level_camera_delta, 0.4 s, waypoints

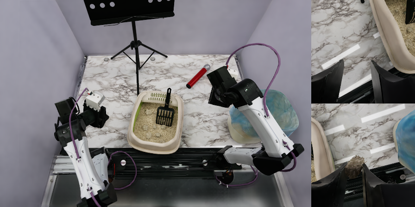R 270 671 387, 16 81 57, 97 -1 -26, 25. L -247 715 339, 38 57 72, 89 0 -47, 47. Camera 950, 0 88 48, 100 0 0

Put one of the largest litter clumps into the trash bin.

R668461478500524502493 L500500500500500500501
